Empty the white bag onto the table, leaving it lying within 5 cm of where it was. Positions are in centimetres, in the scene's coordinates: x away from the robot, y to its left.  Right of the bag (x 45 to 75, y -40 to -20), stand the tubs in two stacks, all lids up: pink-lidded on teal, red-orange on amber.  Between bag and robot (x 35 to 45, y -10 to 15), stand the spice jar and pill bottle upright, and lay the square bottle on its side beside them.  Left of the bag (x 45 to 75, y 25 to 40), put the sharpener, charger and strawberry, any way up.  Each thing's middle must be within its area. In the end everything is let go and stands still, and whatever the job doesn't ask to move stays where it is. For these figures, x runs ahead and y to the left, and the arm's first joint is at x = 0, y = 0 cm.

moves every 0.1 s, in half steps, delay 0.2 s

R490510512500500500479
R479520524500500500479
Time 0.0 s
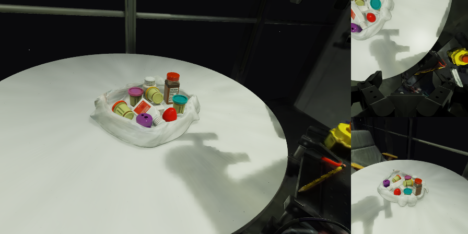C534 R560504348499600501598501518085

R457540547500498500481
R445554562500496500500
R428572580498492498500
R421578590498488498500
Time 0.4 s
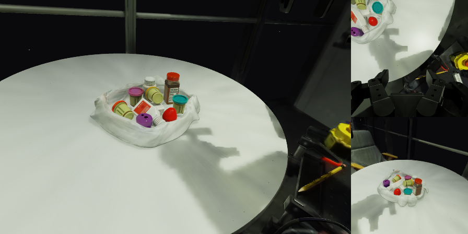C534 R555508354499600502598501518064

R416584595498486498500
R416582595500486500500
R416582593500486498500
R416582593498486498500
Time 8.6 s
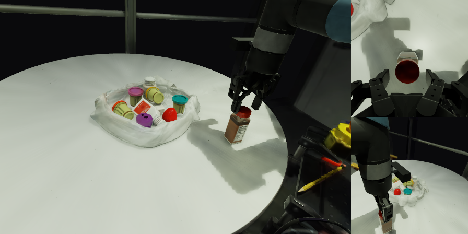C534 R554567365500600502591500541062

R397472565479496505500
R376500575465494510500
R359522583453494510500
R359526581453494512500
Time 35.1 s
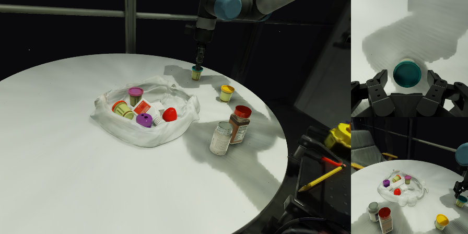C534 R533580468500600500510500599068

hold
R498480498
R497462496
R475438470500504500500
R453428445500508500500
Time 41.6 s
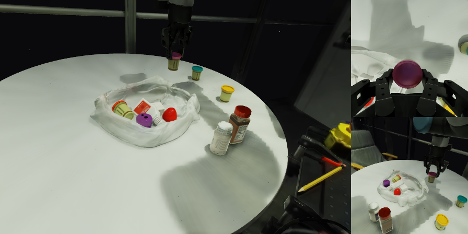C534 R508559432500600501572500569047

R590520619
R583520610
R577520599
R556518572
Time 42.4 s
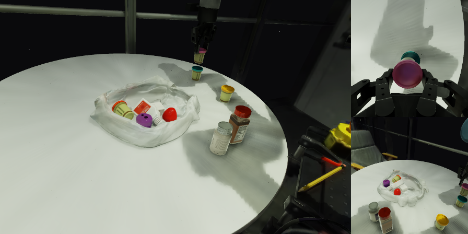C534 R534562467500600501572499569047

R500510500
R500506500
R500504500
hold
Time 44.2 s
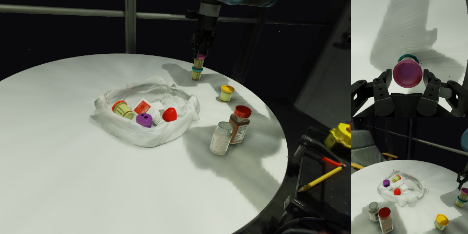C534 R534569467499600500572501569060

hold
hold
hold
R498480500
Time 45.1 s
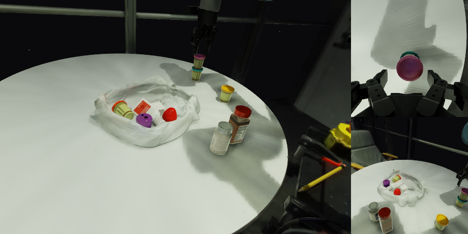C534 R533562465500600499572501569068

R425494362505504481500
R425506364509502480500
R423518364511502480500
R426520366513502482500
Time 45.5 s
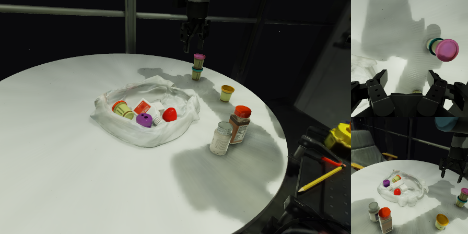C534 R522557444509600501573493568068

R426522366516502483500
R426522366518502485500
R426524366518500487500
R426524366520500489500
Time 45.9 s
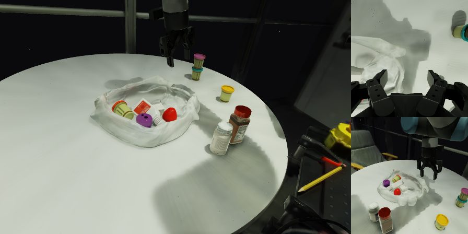C534 R508562419521597509572479566068

R426524366522500488500
R426526366523500490500
R431528375517500493500
R437528383512498496500
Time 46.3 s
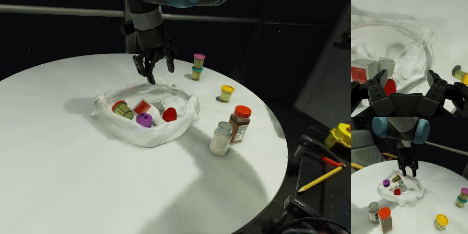C534 R495567395528594521570465562068

R453524412506500499500
R465518435
R485508470
R492504485
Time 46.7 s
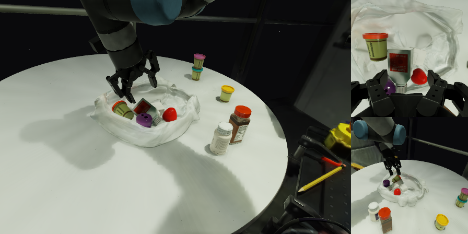C534 R485571376530591527569459560068

hold
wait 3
R504518501502498500500
R509534505
R516558514504498497500
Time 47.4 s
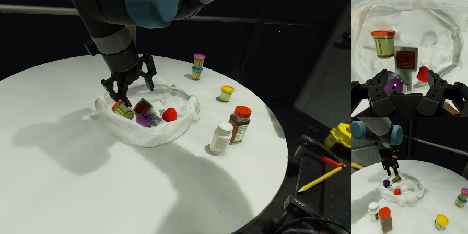C534 R483572374530591528569459560068

R522568521
R522560521
R519544515
R514528510
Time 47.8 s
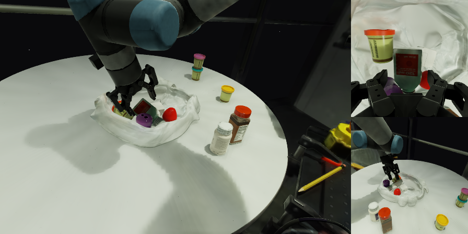C534 R486581376530591529568458560068

R511524508
R509514505500500500493
R507508503500500500493
R505502503500500500460
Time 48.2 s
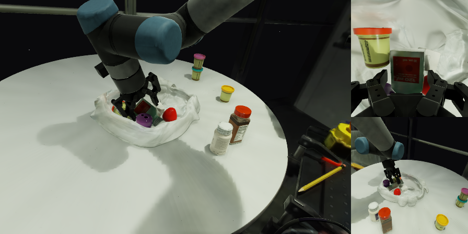C534 R487586378530591530568458560068

R503498504500502500460
R503496506500502500460
R503494506500500500460
R501488508500500500460
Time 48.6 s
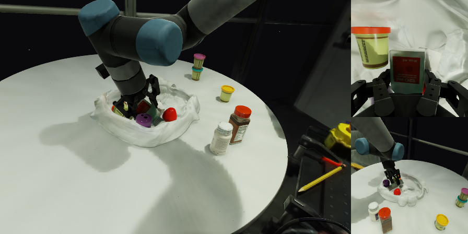C534 R488587378531591529568458560055

R501482508500500500460
R500464514
R501450518
R499444520
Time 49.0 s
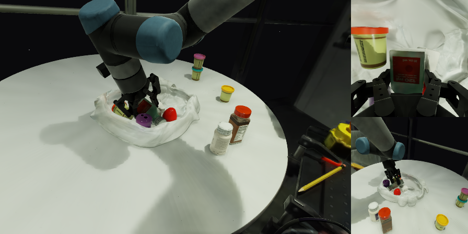C534 R488586378531591529568457560055

R501448518
R498464514
R500476510
R499488506
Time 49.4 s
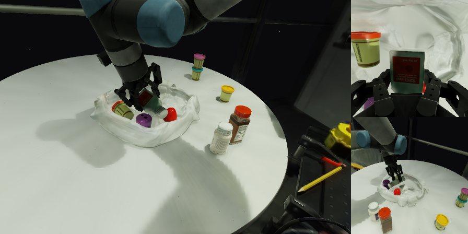C534 R489578381531591529568458560055

R499490504
R499490504
R499490504
R500494502
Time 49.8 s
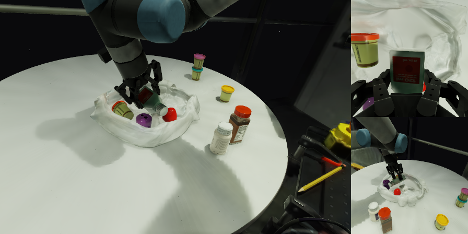C534 R488577381531591529568458560055

R500496502
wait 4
R500482498
R501464496498498500490
R518440475488488500490
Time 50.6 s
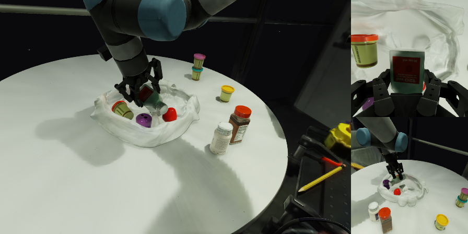C534 R489576382531591529568458560055

R533428454478478502490
R558448420462464504490
R571478399455454507490
R581514386451446510490
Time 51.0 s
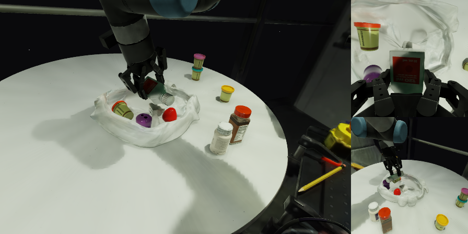C534 R492566376528593524563464569055

R579528388454446514490
R578542392456446519490
R576546393457446523490
R574554395462446528490
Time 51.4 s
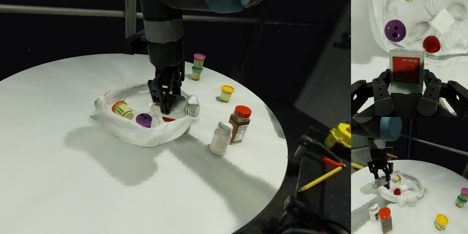C534 R506567357517598503538491592055

R573560397464448530490
R558568420476464524490
R545570438484478515490
R521560468495492505490
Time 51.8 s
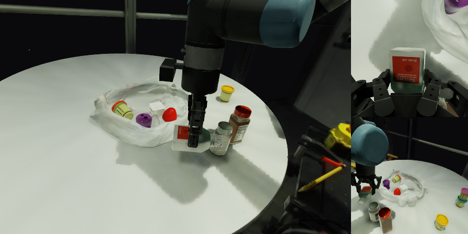C534 R519577339503599483505517598055

R512550484
R501534496
R503530495
R503518495
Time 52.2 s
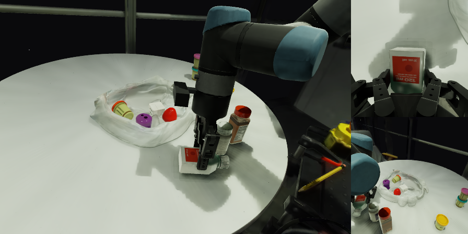C534 R523586333499598479498521598055

R503514495
R503508493
R503508495
R503506495498500498518
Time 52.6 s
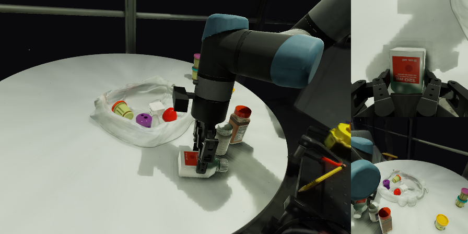C534 R523589333499598479498521598055

R503506495498500498518
R501504496500500500518
R500502498500500500512
hold
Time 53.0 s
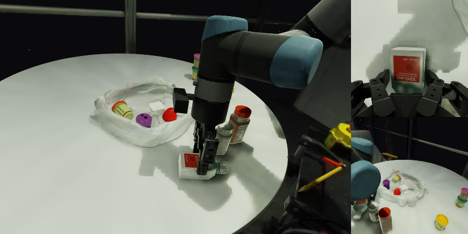C534 R524589333500598479498521598067

hold
hold
hold
R500478500
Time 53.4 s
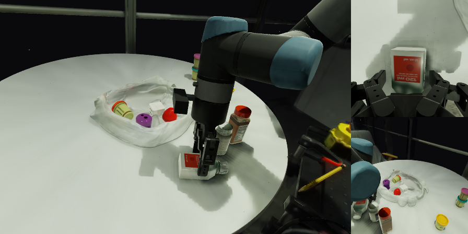C534 R524589333500598479498521598073

R500458500
R476426524500512502478
R451410548501522504478
R412422585497542507479
R395448602495552507495
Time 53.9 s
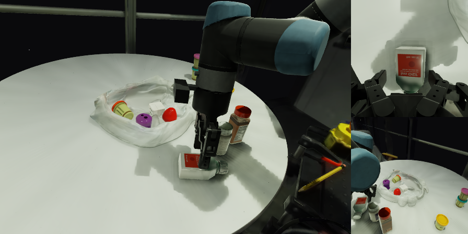C534 R522582335499598478501522598063

R381480616493560505500
R383492616493560505500
R383504616491560506500
R383508616489560506500
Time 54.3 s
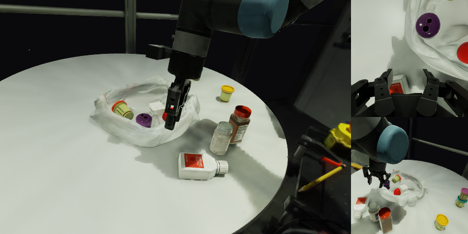C534 R503573352489597477531525592051

R390510611489550506500
R397510606490542504500
R424508579494526503500
R443506560496514501500
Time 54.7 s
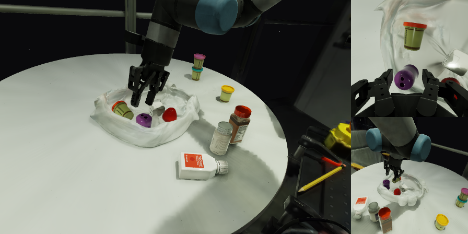C534 R483574372477595477558532575051

R474504528
R488500516
hold
hold
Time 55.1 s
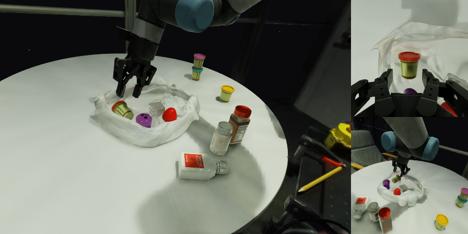C534 R473575381475594477564534569051

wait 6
R497514496
R495528493
R490550487
R485560482
R487556482
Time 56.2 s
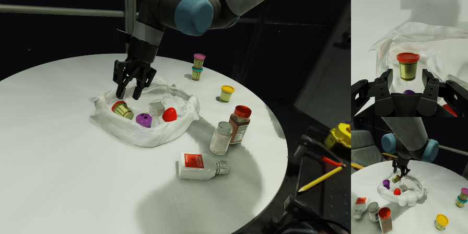C534 R473578381474594477565534568051

R492542485
R494528489
R494524489
R496516490500500500495
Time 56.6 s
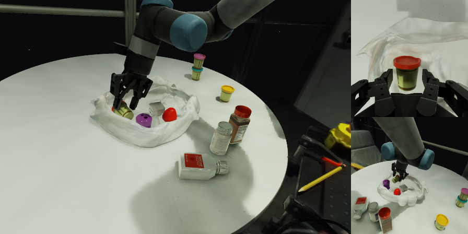C534 R471586380474594477565534568051

R499508492500500500495
R499502494500500500460
R499500494500500500460
R499498494500500500460
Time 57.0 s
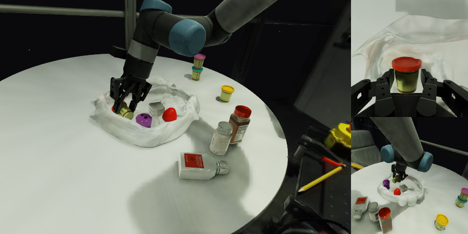C534 R470588379474594477565534568045

R501494494500500500460
R501484496500500500460
R503476495500500500460
R504460499
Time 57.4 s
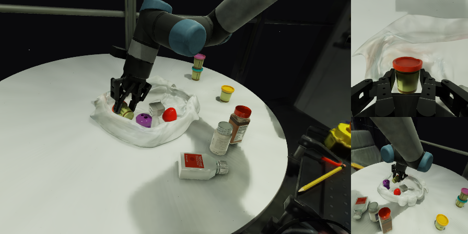C534 R470588379474594477565534568041

R506448501
R504458501
R502476500
R500494500
